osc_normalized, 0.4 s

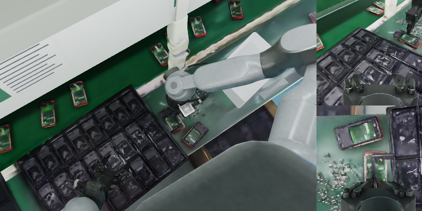R 360 -233 41, -1 0 -100, -3 100 0, 8. L 306 47 113, 47 -53 -71, -74 -67 0, 74. Camera 114 -9 1080, 29 -17 -94, -51 -86 0

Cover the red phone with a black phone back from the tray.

[-0.005, -0.056, -0.049, -0.003, -0.002, -0.016, 1.00, 0.000, 0.000, 0.000, 0.000, 0.000, 0.000, -0.70]
